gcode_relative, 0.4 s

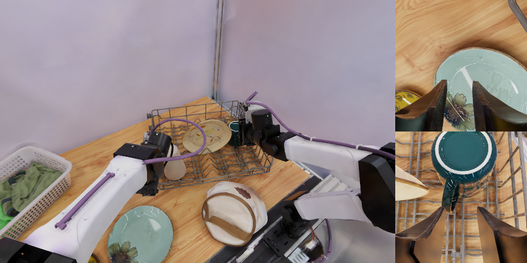R 321 -386 129, 81 -36 -46, -40 -91 1, 32. L 323 51 136, 54 7 -84, -48 -80 -37, 26. Camera -47 89 684, 60 -41 -68, -57 -82 0

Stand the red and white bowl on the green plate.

T1 G91 G1 X0.0 Y0.0 Z0.0 A0.0 B0.0 C0.0 S31.7
T2 G91 G1 X44.9 Y-17.3 Z5.7 A1.7 B-4.8 C-4.5 S27.0
